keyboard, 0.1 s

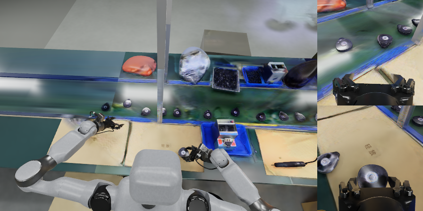R 167 1178 403, -56 75 34, 53 1 85, 69. L -298 1148 636, 45 70 56, 78 -1 -62, 87. Camera 1243, 0 83 56, 100 0 0

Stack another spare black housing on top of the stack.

R> d26 r1 s8 x15
